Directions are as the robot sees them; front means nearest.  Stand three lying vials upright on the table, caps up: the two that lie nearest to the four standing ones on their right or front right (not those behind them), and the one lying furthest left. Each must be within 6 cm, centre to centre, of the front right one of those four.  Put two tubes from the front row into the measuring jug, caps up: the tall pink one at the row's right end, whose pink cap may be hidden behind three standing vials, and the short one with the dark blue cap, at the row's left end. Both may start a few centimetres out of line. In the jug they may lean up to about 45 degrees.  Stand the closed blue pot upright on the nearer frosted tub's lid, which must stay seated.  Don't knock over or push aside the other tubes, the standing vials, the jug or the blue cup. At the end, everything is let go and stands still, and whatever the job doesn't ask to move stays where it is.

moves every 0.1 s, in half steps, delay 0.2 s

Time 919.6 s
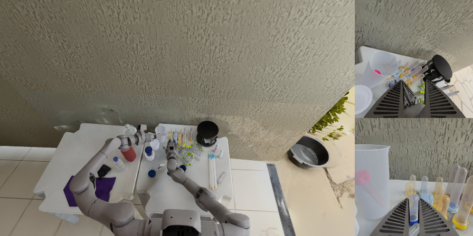C550 R481812453498533594600501502020e528754305 L465768437565556552575440472047e380693319

R498452486499498503504
R501440482
R505450485499500503500
R513454484499496513500
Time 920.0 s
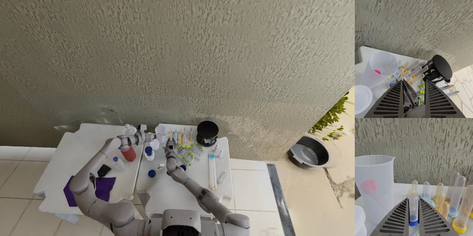C550 R480802451496533594600502503020e534757303 L465768437565556552575440472047e380693319

R518448480497492525500
R527452476498490531500
R528460473498490533500e556528458
R531466475497490536500e549524456 L503498497500498496500
